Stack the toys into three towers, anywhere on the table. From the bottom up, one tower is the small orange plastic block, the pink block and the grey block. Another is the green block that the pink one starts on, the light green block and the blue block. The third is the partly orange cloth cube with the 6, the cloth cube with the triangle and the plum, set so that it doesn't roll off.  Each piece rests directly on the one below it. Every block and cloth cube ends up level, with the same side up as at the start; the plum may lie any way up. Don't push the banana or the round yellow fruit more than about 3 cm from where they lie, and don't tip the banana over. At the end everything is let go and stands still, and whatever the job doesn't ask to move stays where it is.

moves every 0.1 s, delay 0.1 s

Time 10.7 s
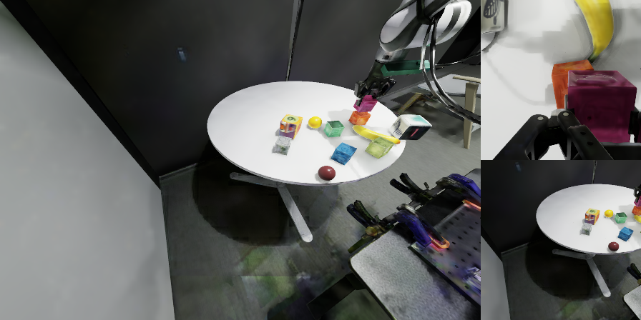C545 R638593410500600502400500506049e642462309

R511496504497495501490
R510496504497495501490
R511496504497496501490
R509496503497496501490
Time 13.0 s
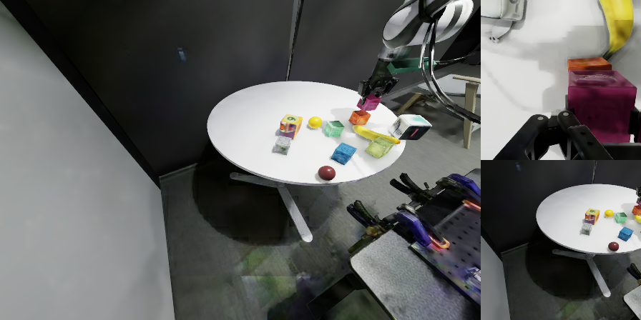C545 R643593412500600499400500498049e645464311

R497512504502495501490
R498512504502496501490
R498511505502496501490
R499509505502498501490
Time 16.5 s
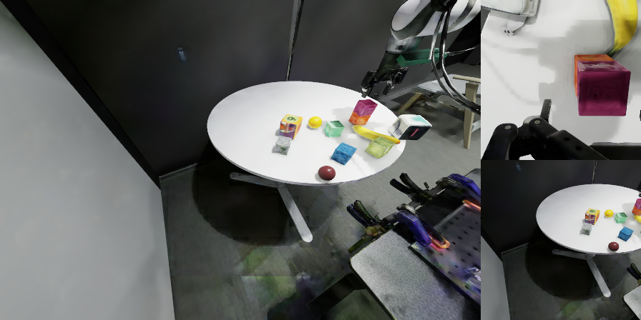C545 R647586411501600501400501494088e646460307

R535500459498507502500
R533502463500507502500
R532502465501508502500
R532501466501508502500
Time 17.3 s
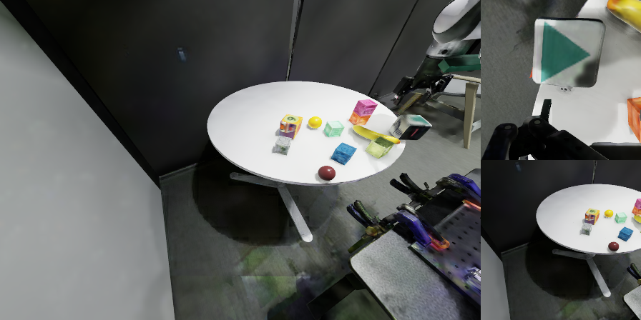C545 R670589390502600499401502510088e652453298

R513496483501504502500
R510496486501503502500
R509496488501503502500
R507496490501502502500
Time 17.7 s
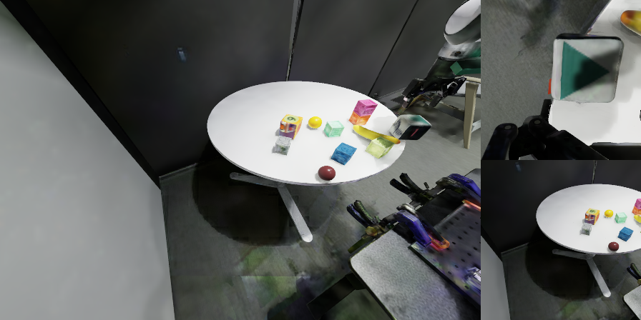C545 R674589386502600498401502513088e653452296

R504496493502502502500
R504496493
R504496493
R505496492
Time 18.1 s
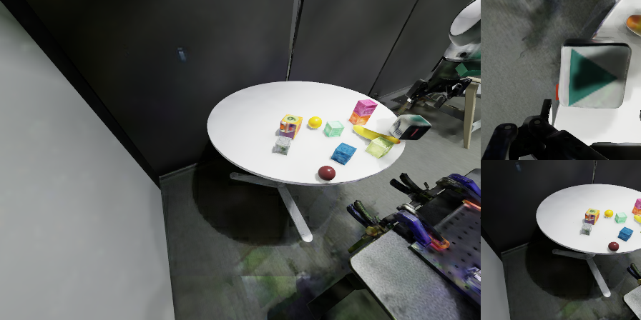C545 R676590384502600499401502514088e653451295

R505495493
R503495495
R501495497
R500495499
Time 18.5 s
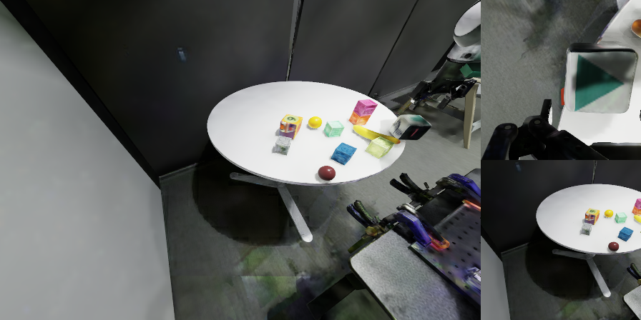C545 R678590383502600499401502514088e653451294

R499495499
R499495499
R499496499
R499498500
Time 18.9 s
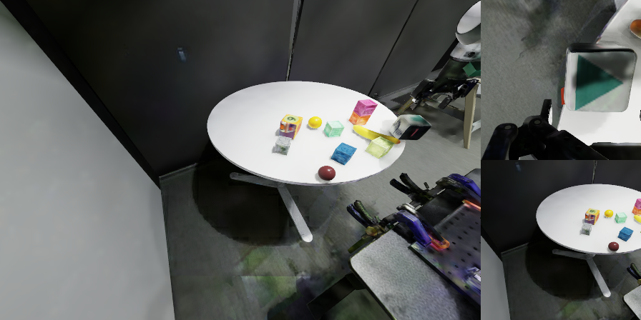C545 R678589383500600500401500515088e653450294

hold
hold
hold
hold
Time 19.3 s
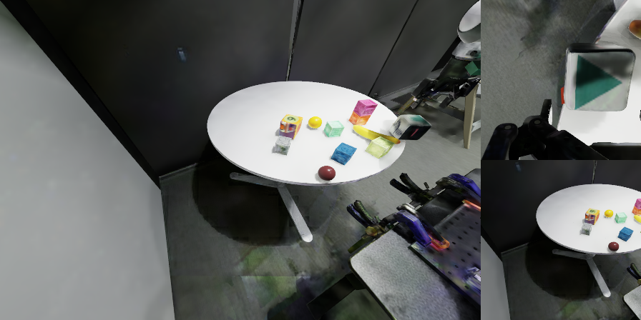C545 R678588382500600500401500515088e653450293

hold
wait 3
R497505499
R495509499
R493512498
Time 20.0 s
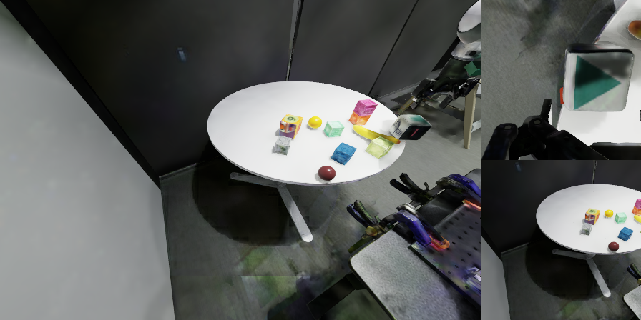C545 R677589382500600500401500514088e653450293

R493513499
R495511500
R496510501
R496510501
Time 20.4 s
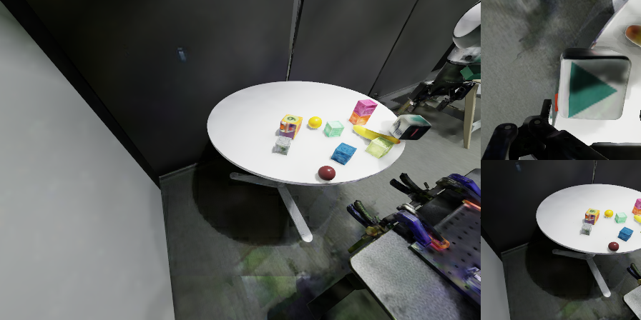C545 R675591381500600500401500514088e652450294

R495511501
R495510501
R496508501
R498506502
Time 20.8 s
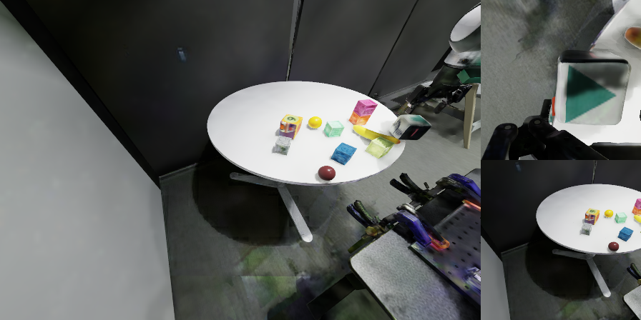C545 R674593381500600500401500513088e652451295

R499504502
R499503502
R499503502
R499503502
R499503502
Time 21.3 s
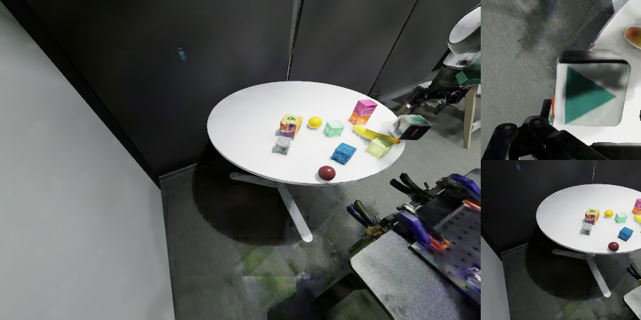C545 R674594381500600500401500514088e652451295

R499502502
hold
hold
hold
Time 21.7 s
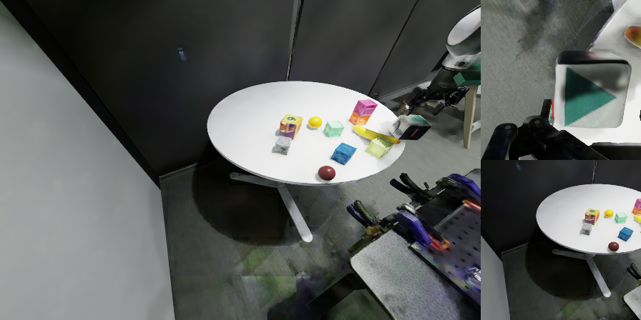C545 R674595381500600500401500515088e652452296

hold
hold
hold
hold
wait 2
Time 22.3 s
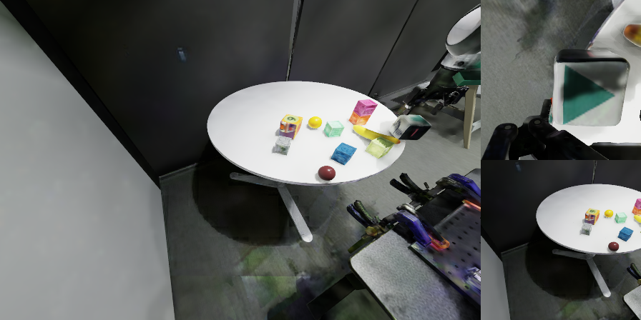C545 R674594381500600500401500515088e652452296

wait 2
R501504500
R502507502
R502510502501500500500
R502512503
R502514502
R501514502
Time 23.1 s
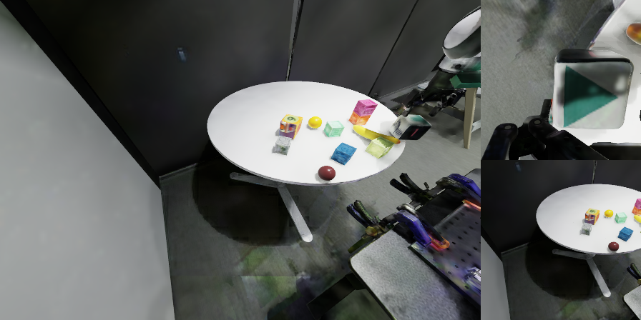C545 R674597382500600500401500515088e653453298

R501515502
R501516502
R501516502
R501515502
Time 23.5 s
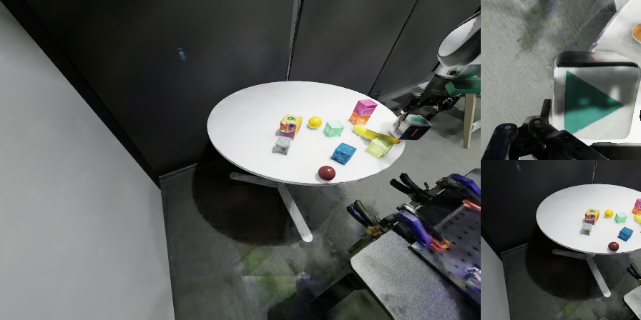C545 R674602382500600500401500515088e653455300

R501513502
R501511502
R501510502
R500510501
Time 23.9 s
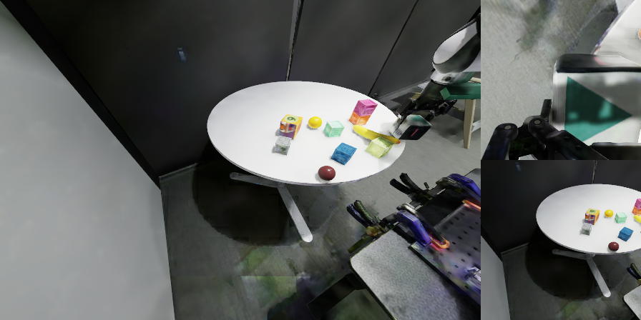C545 R674606382500600500401500515088e654457303

R500507501
R500504500500501501500
hold
R500500500500501501495
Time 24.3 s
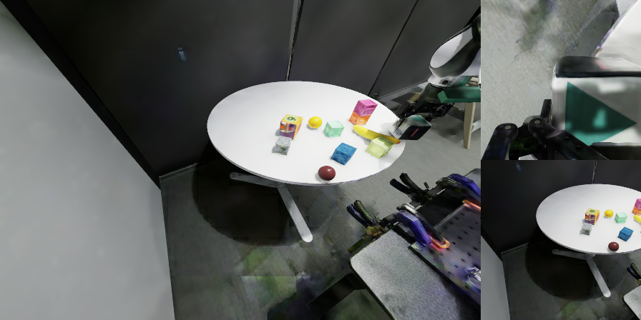C545 R674607381500600500401500515088e654458304

R500499499500501501495
R500500499499501501460
R500500499499501501460
R499500499499500501460
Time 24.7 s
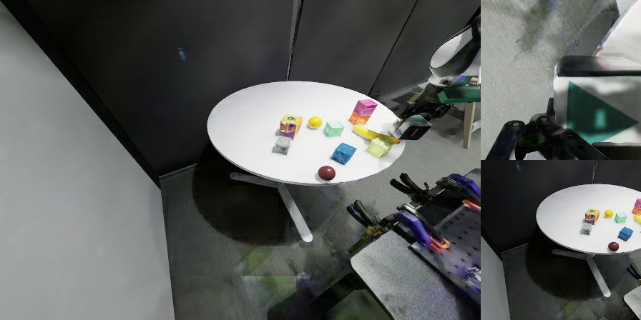C545 R674607382500600500401500515074e654458304

R499500498499500501460
R499500498499500501460
R499500498499499500460
hold
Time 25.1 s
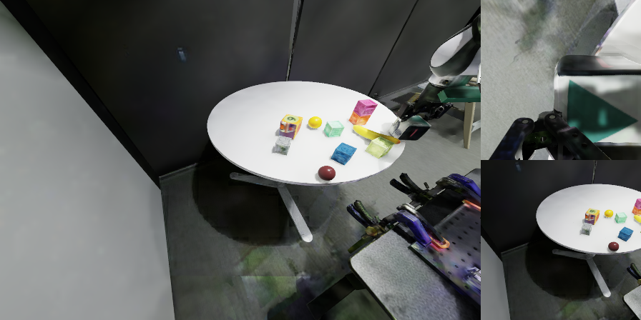C545 R674607381500600500401500516069e654458304

hold
hold
hold
hold
hold
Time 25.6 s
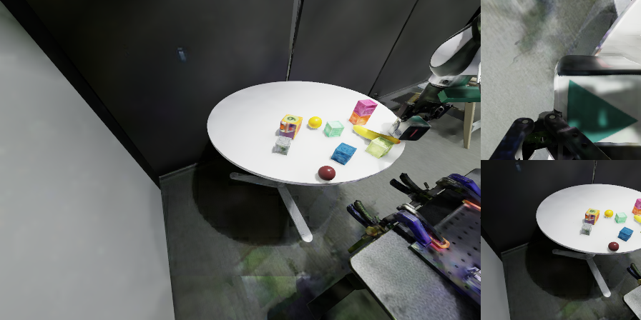C545 R674607381500600499401500516069e654458304

hold
hold
R500490498
R499481495498500500490
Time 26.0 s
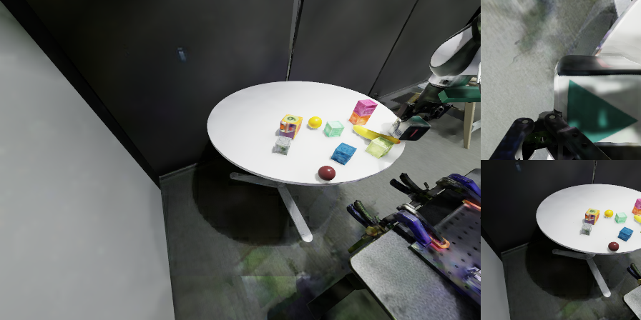C545 R674607381500600499401500515069e654458304

R497463495
R495446496
R487435499500502499490
R480430500501504499490
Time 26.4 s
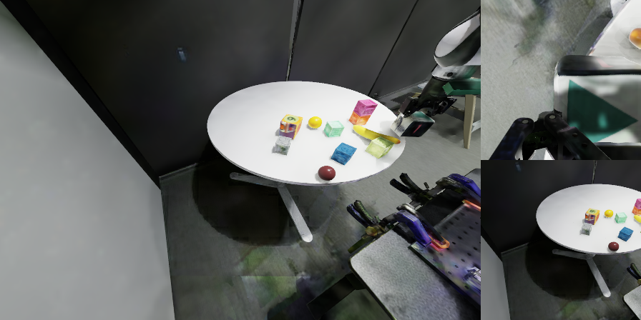C545 R672598381498600497401499514069e652454299

R470437500501506498490
R462445500501507498490
R458458500501508498490
R457469500501508498490
